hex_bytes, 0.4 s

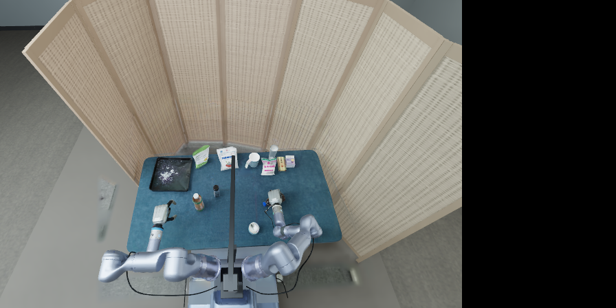R 297 1362 537, 19 98 8, -37 -1 93, 85, tips -26 78 124, -44 153 130, -35 75 73, -49 70 65, -64 71 56. L -332 1184 406, 62 68 39, -7 -45 89, 55, tips 11 88 124, 30 138 143, 37 66 97, 46 70 74, 63 69 66. Camera 1397, -1 83 56, 100 1 0

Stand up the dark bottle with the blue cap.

80280583180B80380493283287C7B680D76281480080080080080080080080080060584696388C6797D174F800800800800800800800800800800800800800800800
